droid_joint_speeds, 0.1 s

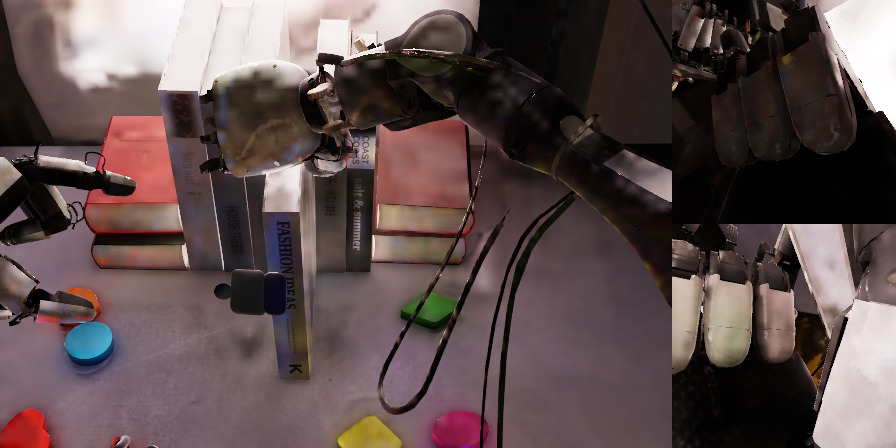R joints 3 -73 80 -130 48 11, 530 -38 231, 15 -1 -99, -2 -100 1, 31, tips 39 101 71, 42 44 77, 25 77 8, 41 75 -4, 54 73 -18. L joints 55 -61 77 2 -75 6, 450 130 197, -23 -97 -5, 87 -23 45, 96, tips 30 -133 79, 29 -9 84, 24 -73 13, 39 -71 1, 53 -71 -12. Camera -119 -83 796, 71 0 -71, 0 -100 0

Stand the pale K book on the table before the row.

[0.02, 0.20, -0.37, -0.14, -0.12, 0.19, 1.00, 0.000, 0.000, 0.000, 0.000, 0.000, 0.000, 0.000, 0.000, 0.000, 0.000, 0.000, 0.000, 0.000, 0.000, 0.000, 0.00, 0.00, 0.00, 0.00, 0.00, 0.00, 0.00, 0.000, 0.000, 0.000, 0.000, 0.000, 0.000, 0.000, 0.000, 0.000, 0.000, 0.000, 0.000, 0.000, 0.000, 0.000]
